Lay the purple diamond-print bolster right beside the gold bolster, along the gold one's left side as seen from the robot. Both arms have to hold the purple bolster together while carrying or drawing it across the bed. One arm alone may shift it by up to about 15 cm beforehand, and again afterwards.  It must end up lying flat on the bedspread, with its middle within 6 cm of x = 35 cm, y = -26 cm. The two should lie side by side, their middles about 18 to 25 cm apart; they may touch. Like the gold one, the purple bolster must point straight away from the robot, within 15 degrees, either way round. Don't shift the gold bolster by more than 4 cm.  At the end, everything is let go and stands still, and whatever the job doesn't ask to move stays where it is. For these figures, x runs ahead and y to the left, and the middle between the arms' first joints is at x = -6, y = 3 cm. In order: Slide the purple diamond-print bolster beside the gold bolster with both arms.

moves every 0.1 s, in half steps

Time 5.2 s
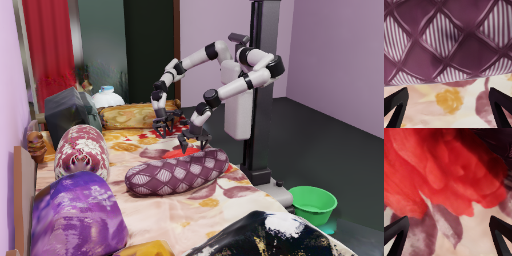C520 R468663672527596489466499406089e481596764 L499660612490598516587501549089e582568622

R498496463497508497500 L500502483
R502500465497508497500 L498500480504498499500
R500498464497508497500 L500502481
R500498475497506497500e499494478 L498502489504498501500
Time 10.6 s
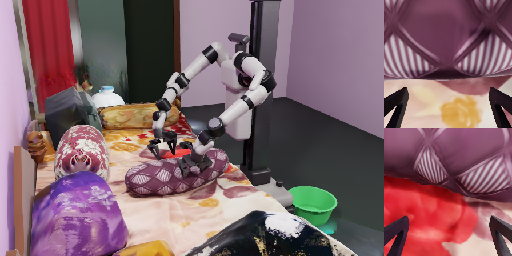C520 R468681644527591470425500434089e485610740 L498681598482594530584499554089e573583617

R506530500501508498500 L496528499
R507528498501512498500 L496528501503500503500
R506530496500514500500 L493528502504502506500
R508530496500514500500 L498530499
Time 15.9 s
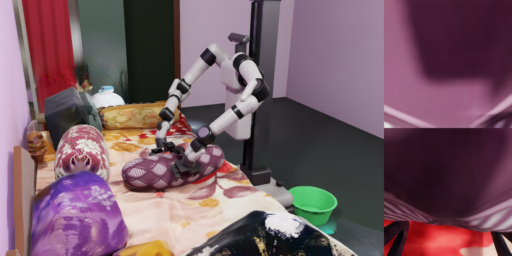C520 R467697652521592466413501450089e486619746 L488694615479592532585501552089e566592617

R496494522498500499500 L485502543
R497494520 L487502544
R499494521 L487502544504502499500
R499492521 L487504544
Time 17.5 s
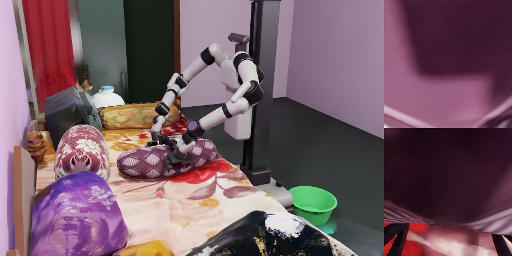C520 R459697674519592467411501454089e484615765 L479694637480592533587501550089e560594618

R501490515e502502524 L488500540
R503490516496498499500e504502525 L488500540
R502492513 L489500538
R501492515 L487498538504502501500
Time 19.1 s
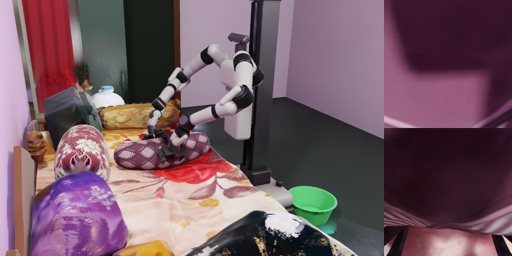C520 R452696697518593466410501456089e487610781 L472694659482592534588500547089e551600622

R502490511 L483494536
R502490511 L483494536504502501500
R502490513496498499500 L482494538
R502490513 L483494536
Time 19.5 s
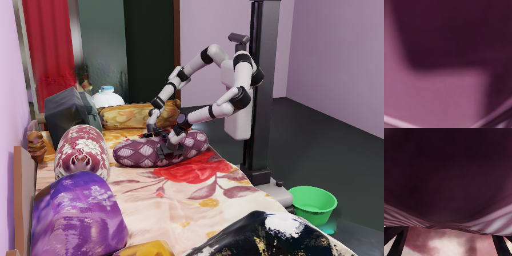C520 R450696703517593467410501457089e488608784 L469694664482592535589500546089e548601623

R504488508494498498500 L482494532
R504488508494498498500 L482494532
R504488508494496498500 L482494532502500501500
R504488508492496497500 L482494534
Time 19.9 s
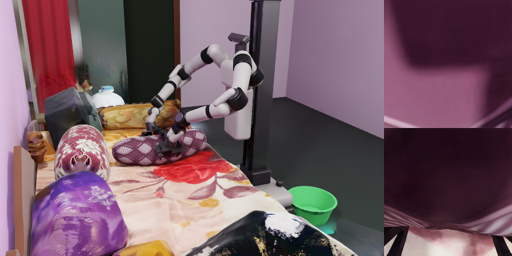C520 R448696708516593467409501458089e489607787 L467694670483592534589500545089e545603625

R501490509492496497500 L480494533
R501490509495498496500 L480494533504502501500
R503490510495498496500 L480494531
R503490510494496498500 L482494534
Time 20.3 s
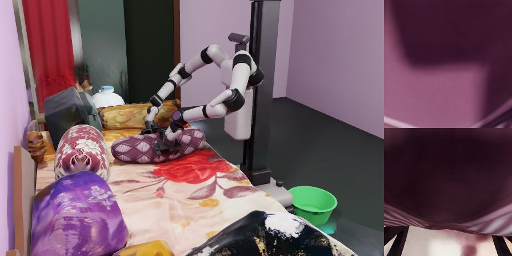C520 R446696714517593466409501458089e490605790 L465694675483592535590500544089e542605627

R501490509494496498500 L482494532
R502490507494498498500 L482496532
R502490507494498498500 L482498532
R500490506494496498500 L482498532502500501500
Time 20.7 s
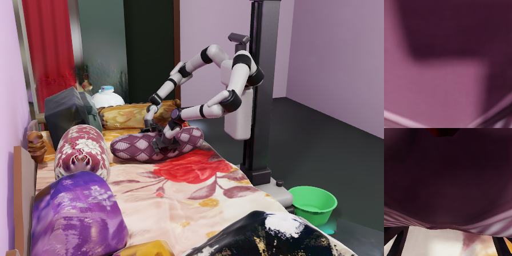C520 R444696719516593466409501459089e491604793 L463693680483592535590500544089e539606629

R500490506494496498500e506504513 L484498533
R500488506494496498500e508504513 L484498533
R501488509494496500500 L484498533
R501490509494496500500 L482498534
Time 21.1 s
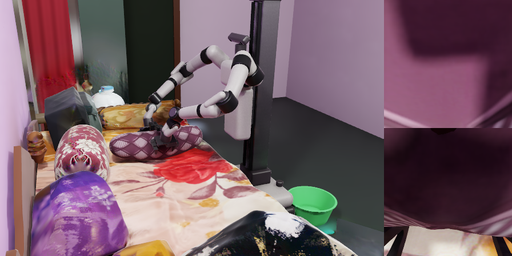C520 R443696725516593466408501460089e492604795 L461693686483592535590500543089e536608631

R501490504494496498500 L483498530502500501500
R499488502494496498500 L486500529
R499488504494496498500 L486500529e488522515
R499488508494496500500 L482500532504500501500
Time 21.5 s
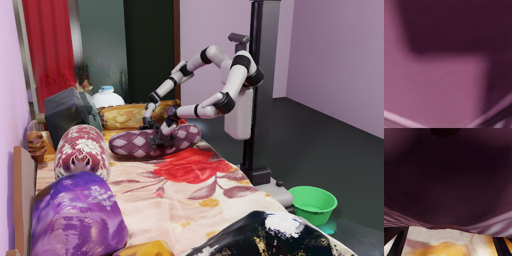C520 R441696730516593466408501461089e493603797 L458693691483592535590501543088e533610634

R499490508494496498500 L485502535
R500490506492496497500 L486500533503502499500
R500490506492496497500 L487500531
R501490509494496498500 L486500533
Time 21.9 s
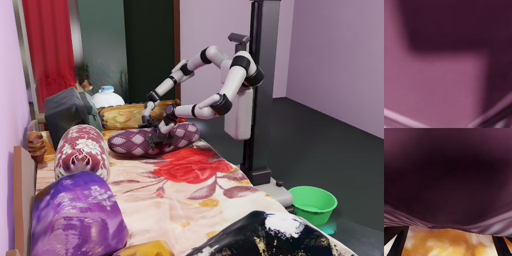C520 R439695736516593466408501461089e494602799 L456693697483592535591501542088e530612637

R501492503494496498500 L487500530
R501492503494496498500 L487500530
R501492504494498498500 L487500531
R499490508494498498500 L486502533
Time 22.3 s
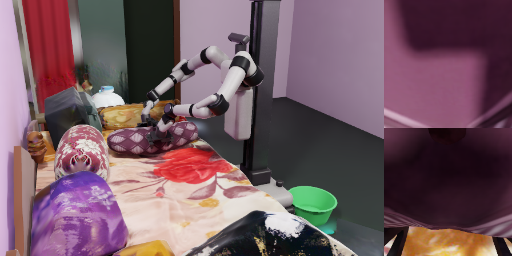C520 R437695741515593466407501462089e495601800 L454693702484592535591500541088e527614641

R499490508492496497500 L486502533502502501500
R498490506492496499500 L487502531
R498490506494496500500 L487504531
R499490504494496500500 L489504532
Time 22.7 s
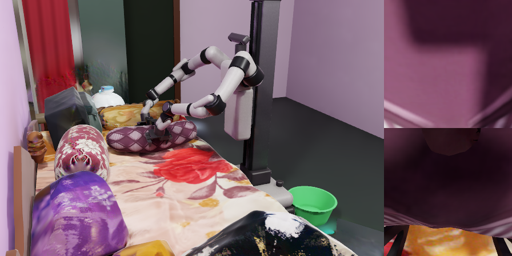C520 R436696747515593466407502463089e496601801 L451692707483592535592501540088e524615645

R498490499492496497500 L490504528
R499488497492496497500 L491506526
R496488499492496499500 L488506528503500499500
R496486501491496501500 L487506530
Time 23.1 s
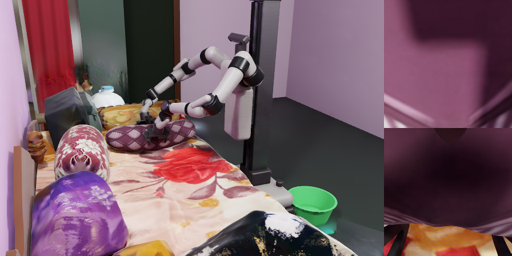C520 R434696753515593466407502464089e496601802 L449692713483592536592501540088e521616649

R496486501492496499500 L489504532
R495488502494496500500 L491504531
R494490504494496500500 L489504530
R494490504494496500500 L489502530503500497500
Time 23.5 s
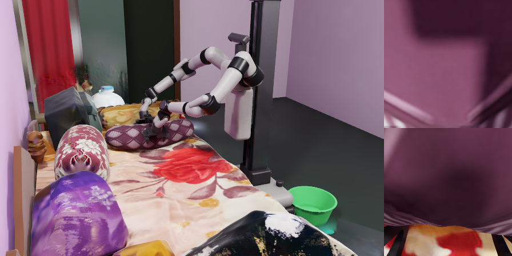C520 R432696758515592465407502464089e496601803 L447693718483592536592501539088e519617654

R495490502494496500500 L490502528
R495486502494496500500 L492500523
R494480504494496500500 L495500520
R492478506494496500500 L496500518
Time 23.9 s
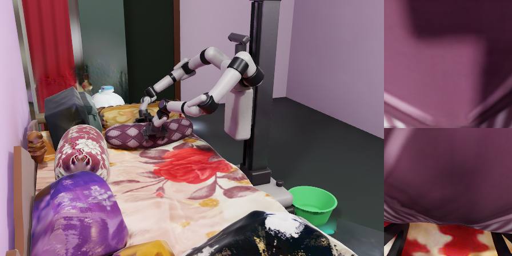C520 R431695762516592465407502464089e497601803 L446693722484592536592501538088e517617657

R492478499495496502500 L496502511
R494472494 L495502507
R497464490 L495502502
R495456490 L495502502
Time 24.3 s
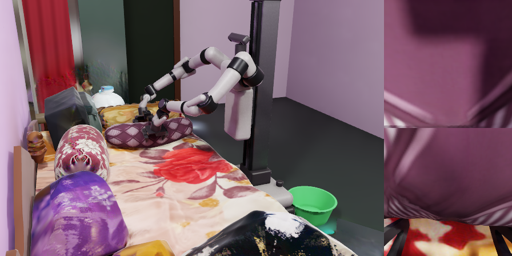C520 R430691764516592464407502463089e497599804 L445693725484592537592501538088e516617659

R497456490 L494502504
R496458492 L495502502
R498460493 L493500502
R498462495 L494502500
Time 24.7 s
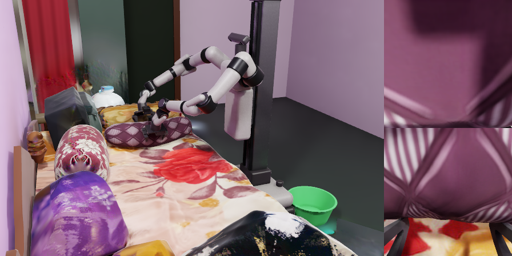C520 R430685764515592464407501463089e498595805 L445693727485592537593500538088e516618660

R498462493 L491502501
R500462494 L491502501
R500460494 L492502506
R499460496 L491500507
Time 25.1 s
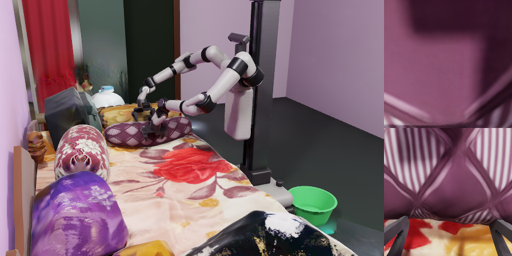C520 R429679763516592463407500462089e499592806 L444693729484592536593501538088e515618663

R499462497 L490498509
R501462498 L491500507
R501462498 L490500505
R501464498e509488510 L490500505
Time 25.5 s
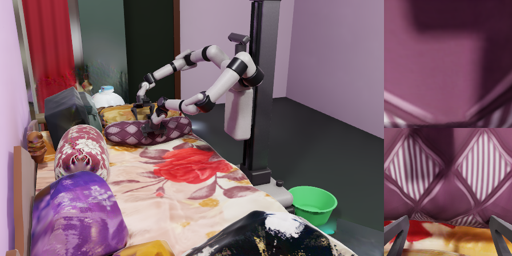C520 R429672763515592463408500462089e500589807 L443692732484592537593501537088e514618665

R503476499e507494509 L492502497
R504480499 L493504495
R509486503 L493504495
R506480500 L492504497
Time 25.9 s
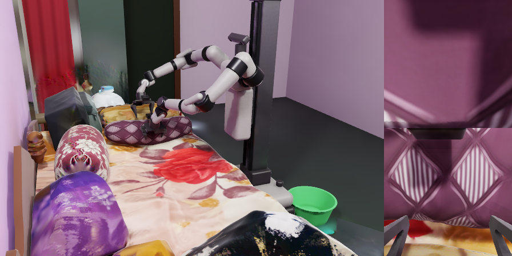C520 R429669764515592463408500462089e501587808 L443692734485592537593500537088e513618667

R504476499 L491502497
R503476497 L491502495
R503478499 L491502495
R505482498 L491504495
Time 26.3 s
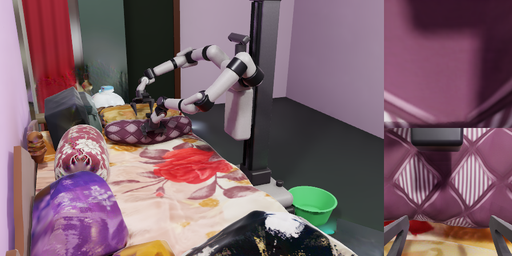C520 R429665764515592463408500462089e502586809 L442692735485592537593500537088e513618668

R505482498 L491502495
R505484498 L492502493
R504486499 L493502491
R504486499 L493502491
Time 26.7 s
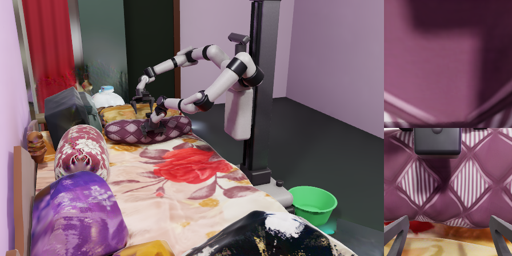C520 R429663764515592463408500462089e502585809 L442692736485592537593500537088e512618669

R505484498 L493502491
R503484497 L490502492
R503484497 L490502492
R505486498 L490502492
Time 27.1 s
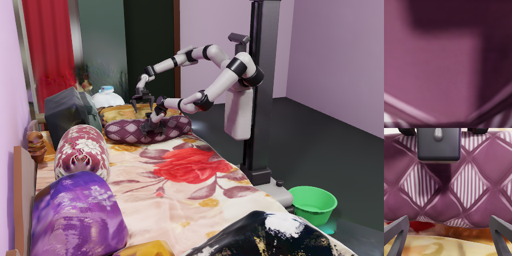C520 R429661764515592463408500462089e502584809 L442692737485592537593500537088e512617670

R503484497 L492502493
R503484499 L492502493
R503484497 L490502492
R503486497 L490502492
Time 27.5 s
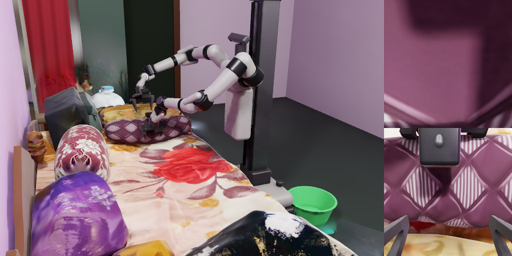C520 R429659764515592463408500462089e503583809 L442692738485592537593500537088e512617671

R503488497 L491502490
R505492498 L491502488
R505494498 L493502489
R503494497 L494502487
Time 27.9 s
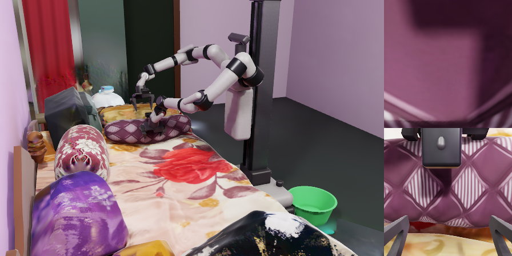C520 R429659764515592463408500462089e503582809 L441692738485592537593500538088e512618671

R503494497 L493500489
R503496499 L497502490
L497504490
L499504491
L498502493
L498502493
L499502496
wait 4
L505494485
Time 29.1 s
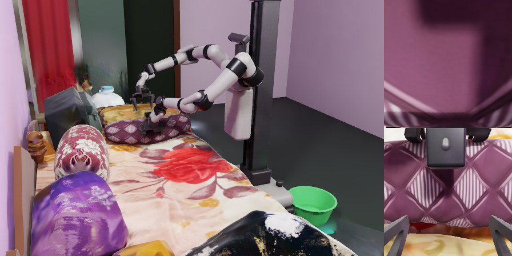C520 R429658764516591463408500462089e503582809 L441692737485591538592500538088e512617670

L510486472
L514458460
L514434454
L509406457
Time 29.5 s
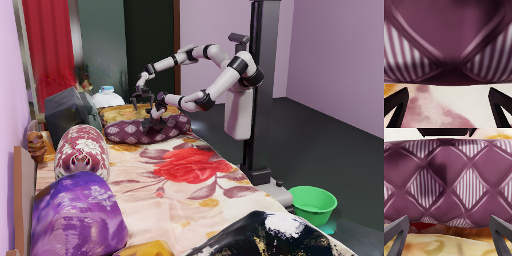C520 R429658764516591463408500462089e503582809 L443682731484591538592500539088e514614662

L511394457
L515390459
L515390459
L509436474
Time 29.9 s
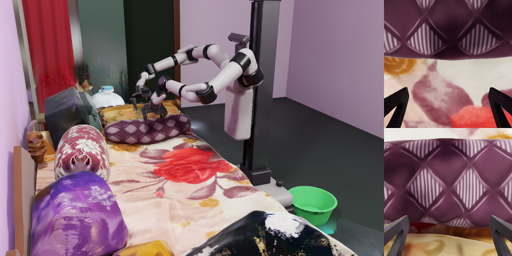C520 R429658764516591463408500462089e503582809 L444660724483591538592501539088e515604653

L505482487
L511508500
L513512500
L513512500
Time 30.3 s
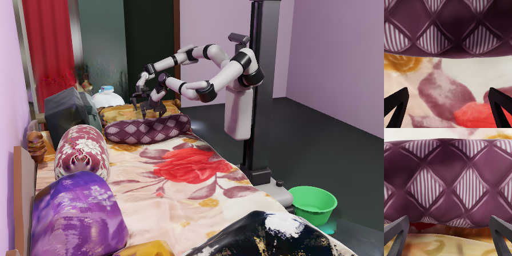C520 R429658764516591463408500462089e503582809 L444658723482591538592502539088e515602652

L513512500
L508508501
L504504501
L504504501
hold
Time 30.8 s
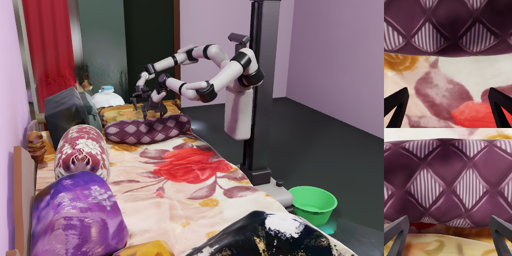C520 R429658764516591463408500462089e503582809 L445659723484591538592500539088e515602652

hold
hold
hold
hold
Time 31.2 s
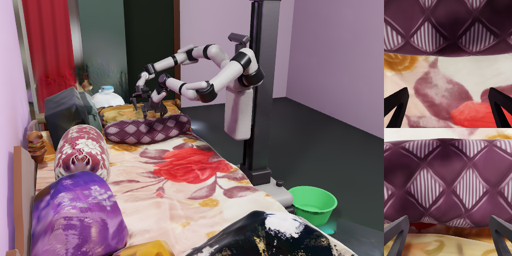C520 R429658764516591463408500462089e503582809 L445659723484591538592500539088e515602652

hold
hold
hold
hold
